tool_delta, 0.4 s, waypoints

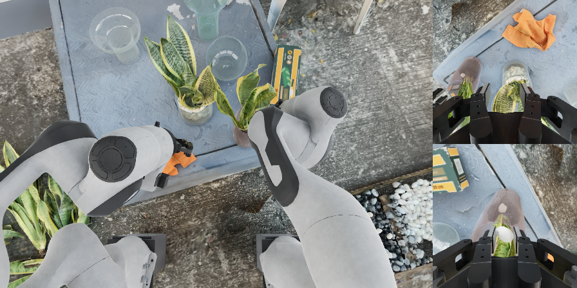R 144 874 300, -27 95 18, -29 10 -95, 24. L -120 723 208, 12 93 35, -94 0 33, 42. Camera 1406, -2 96 26, 100 2 0

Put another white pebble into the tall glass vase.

R488485504502498500476 L500500500
